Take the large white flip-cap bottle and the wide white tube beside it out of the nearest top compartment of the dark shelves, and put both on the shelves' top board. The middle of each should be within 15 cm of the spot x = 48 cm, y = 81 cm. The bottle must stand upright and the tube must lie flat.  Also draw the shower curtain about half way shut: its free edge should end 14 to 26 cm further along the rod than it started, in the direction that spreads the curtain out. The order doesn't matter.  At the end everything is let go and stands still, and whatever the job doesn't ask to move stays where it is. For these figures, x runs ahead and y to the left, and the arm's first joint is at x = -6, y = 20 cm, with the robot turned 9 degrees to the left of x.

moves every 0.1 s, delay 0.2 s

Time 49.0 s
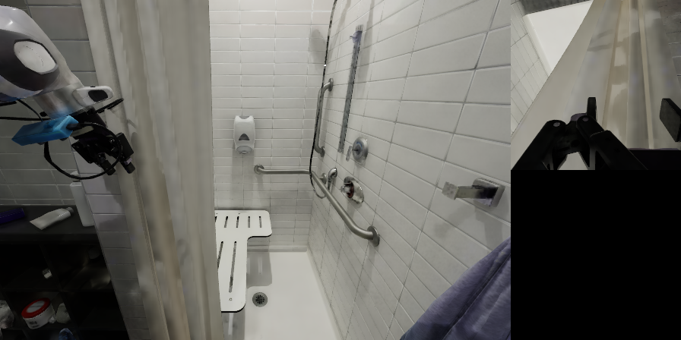C520 R417551379523594527404517521064e401460246

R522482500505489504500
R529479502507487505500
R522484501505489504500
R523483502506489504495
R523482504507488504495
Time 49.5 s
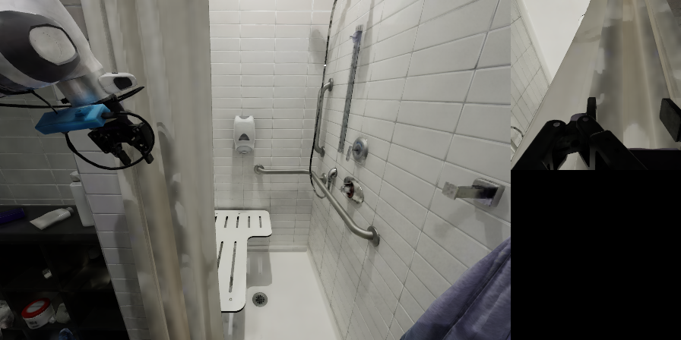C520 R429545379517593534402513512064e405461241

R528479506509486505500
R520483504507488504500
R522481505508488504500
R523479507508487505500
R529475510509486505500
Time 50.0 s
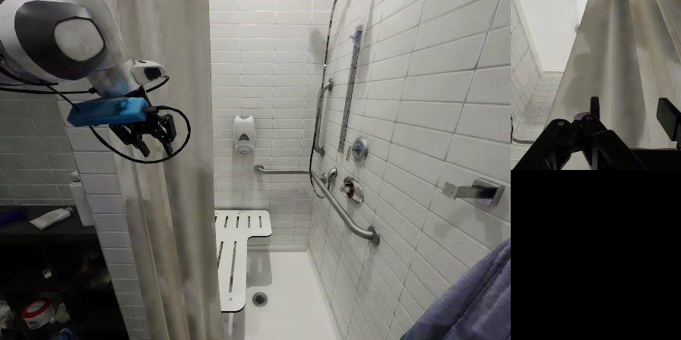C520 R441539380509590542400509503059e410462238

R522478509507488504500
R524476511508488504500
R525475512509487504500
R528473513509487504500e518500505
R524477512508489503500e514499506
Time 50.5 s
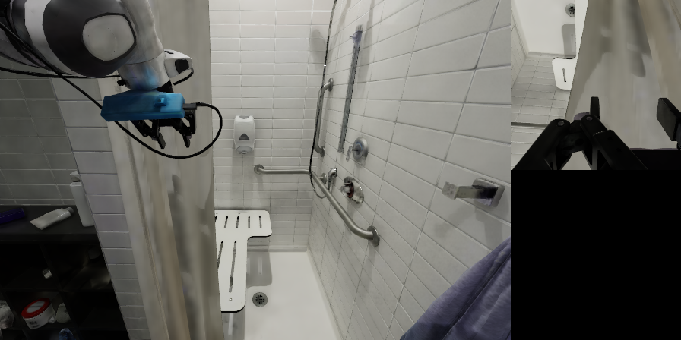C520 R452533381499586551400504491059e416462236

R521479511506489503493
R516482512505490502493
R514484512504490503495
R513485511503491502500
R510486510502492502500
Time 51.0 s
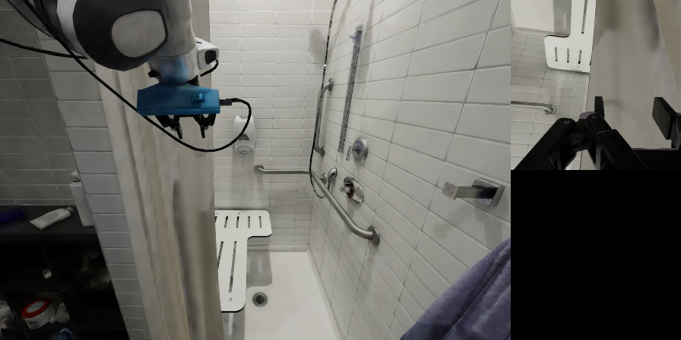C520 R463527382491581558402502483052e422463236

R507487510502492502500
R505488509502493502500
R505489509502493501500
R505489509502493501500
R505489508502493501500
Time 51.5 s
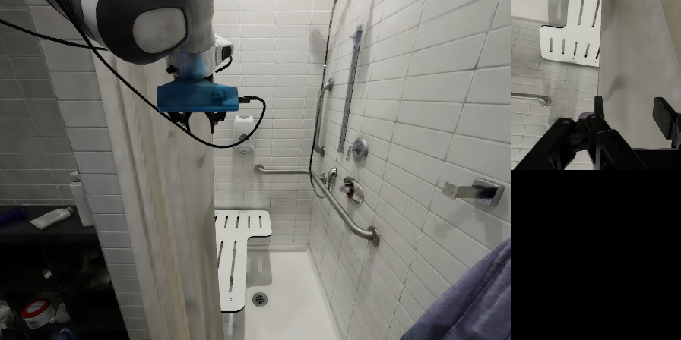C520 R467525383487579560402501478052e425463237

R502490508501494501500
R500492507501495501500
R497493507500496501500
R496494507500496501500
R496493507500496501500
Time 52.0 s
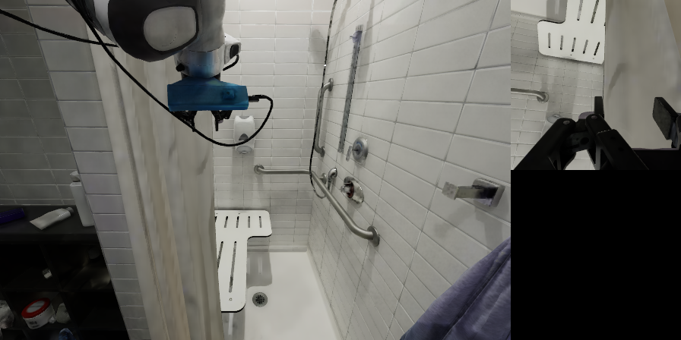C520 R469524384485578561403500476052e426463238

R497493507500496500500
R498494506500497500500
R499497504
R500499502
hold
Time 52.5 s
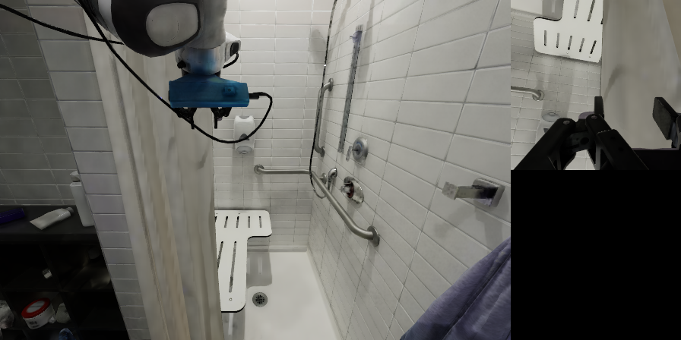C520 R468522385483578560404500473052e426463239

hold
hold
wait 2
R503500513501498500500
R506500528502497501500
R507500531501497500500
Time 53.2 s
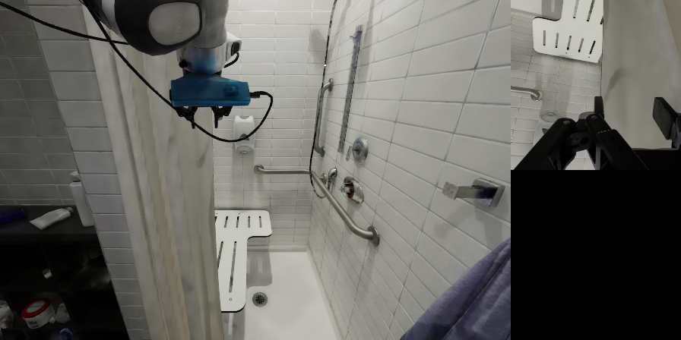C520 R469522386483578560404500472052e427462242

R508501540500497499500
R508502546500497499500
R506502538
R502502538
R498502538
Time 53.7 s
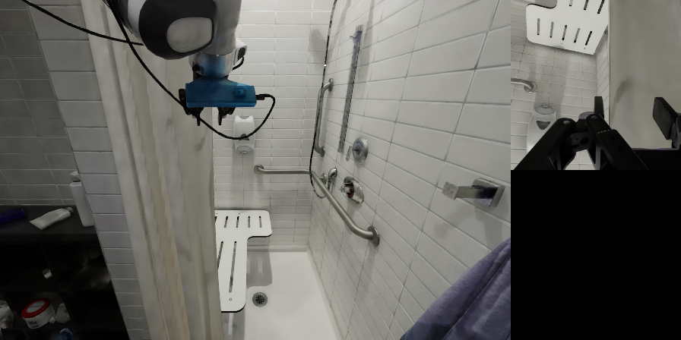C520 R470522398478576562405499468052e428461252

R496500533
R497501527
R500502517
R502501510
R503501505499500499460
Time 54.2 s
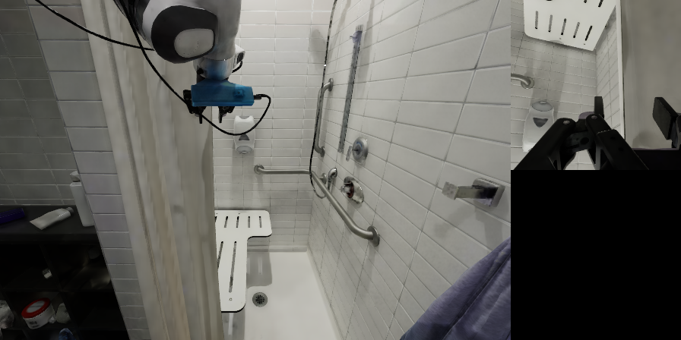C520 R467522409479576561405500467052e427459263

R503500502500500500460
R503500501500500500460
R502501501500501500460
R502501501499501500471
R501501501499501500481
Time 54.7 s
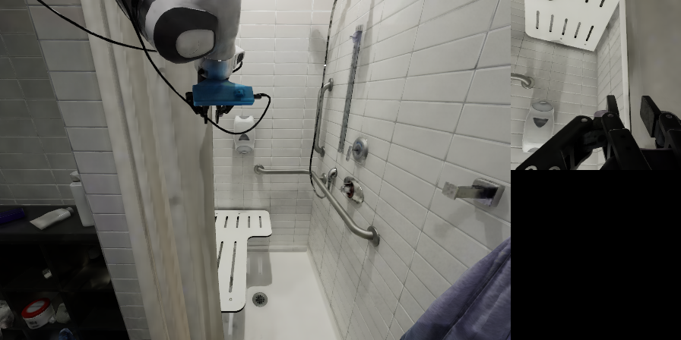C520 R468522410479576561405500467019e426459265

R501501501499501500491
R501501501500501500494
R501501501500501500494
R501501500500501500494
hold
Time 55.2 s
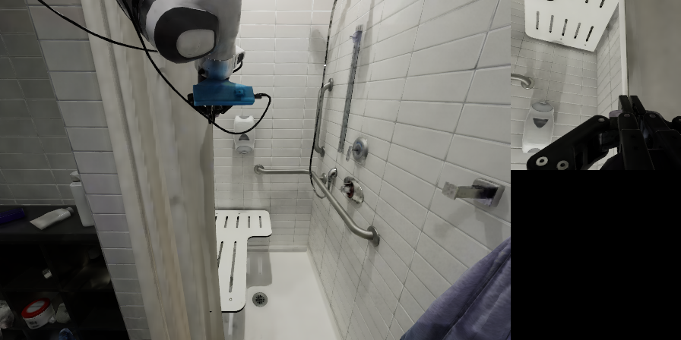C520 R468522410479576561406500467006e426459266

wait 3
R511501500
R521501501
R535501501
R545501500
R548501501
R550501501
R551501502
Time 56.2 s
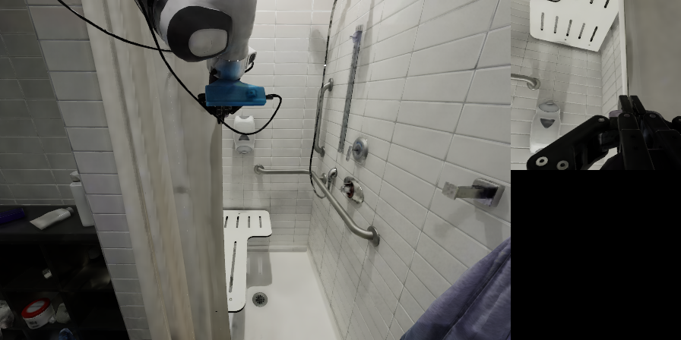C520 R478522410479576561405499468006e426460271

R550501502
R552501503
R554501503
R553501503
R555501503
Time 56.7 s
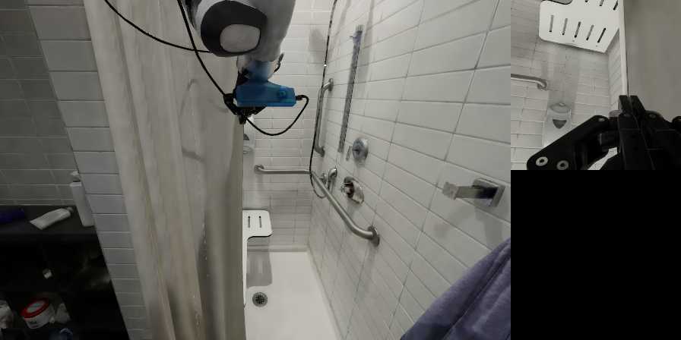C520 R495522410478576562405499468006e424462284

R556501502
R554501502
R547501502
R540501503
R529502503
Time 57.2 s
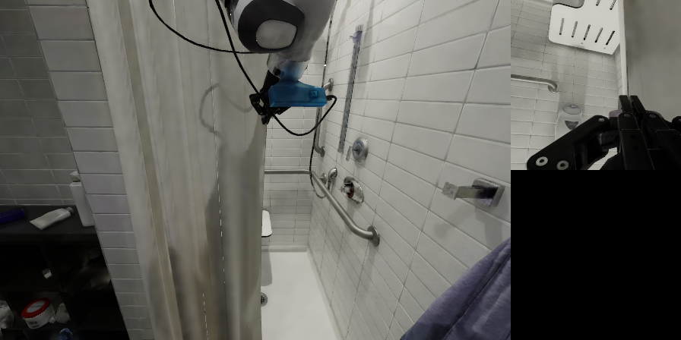C520 R511522409478576561405499469006e427468298

R521502503
R514502502499499498540
R510502501499499499540
R508501499500499499540
R506500498500499500535
